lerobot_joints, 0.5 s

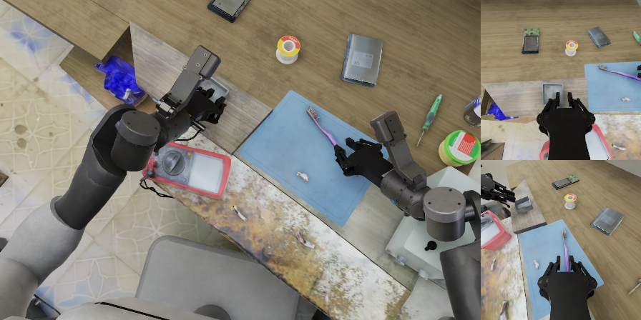R joints 12 58 -29 -102 45 33 23, 452 -191 58, 50 58 -64, 70 -71 -8, 23. L joints -13 19 25 -114 -46 68 27, 479 84 91, 65 -28 -71, -39 -92 0, 21. Camera 154 -49 960, 24 6 -97, 24 -97 0
{"right_j1.pos": 11.6, "right_j2.pos": 57.8, "right_j3.pos": -28.7, "right_j4.pos": -102.3, "right_j5.pos": 45.0, "right_j6.pos": 32.8, "right_j7.pos": 23.4, "right_grip.pos": 31, "left_j1.pos": -12.6, "left_j2.pos": 19.1, "left_j3.pos": 25.4, "left_j4.pos": -114.2, "left_j5.pos": -46.2, "left_j6.pos": 67.9, "left_j7.pos": 26.6, "left_grip.pos": 28}

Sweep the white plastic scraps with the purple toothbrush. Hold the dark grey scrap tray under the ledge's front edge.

{"right_j1.pos": 14.4, "right_j2.pos": 54.8, "right_j3.pos": -32.8, "right_j4.pos": -95.1, "right_j5.pos": 40.2, "right_j6.pos": 28.1, "right_j7.pos": 28.2, "right_grip.pos": 31, "left_j1.pos": -14.1, "left_j2.pos": 19.9, "left_j3.pos": 28.5, "left_j4.pos": -109.1, "left_j5.pos": -44.4, "left_j6.pos": 63.1, "left_j7.pos": 24.6, "left_grip.pos": 28}
